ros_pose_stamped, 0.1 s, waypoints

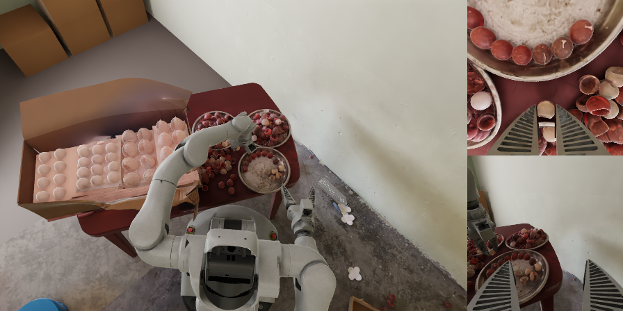R 360 -268 202, 94 -2 -35, -3 -100 0, 119. L 647 5 36, 25 9 -96, -68 72 -11, 28. Camera -152 -1 1328, 50 1 -87, 7 -100 2
right_pose: {position: {x: 0.3601, y: -0.2681, z: 0.2018}, orientation: {x: 0.821, y: -0.012, z: 0.571, w: 0.006}}
right_gripper: {position: 0.1192}
left_pose: {position: {x: 0.6468, y: 0.0052, z: 0.0362}, orientation: {x: -0.372, y: 0.918, z: -0.006, w: 0.136}}
left_gripper: {position: 0.0282}

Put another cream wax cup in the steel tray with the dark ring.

left_pose: {position: {x: 0.6440, y: -0.0039, z: 0.0583}, orientation: {x: -0.340, y: 0.931, z: -0.032, w: 0.132}}
left_gripper: {position: 0.0243}
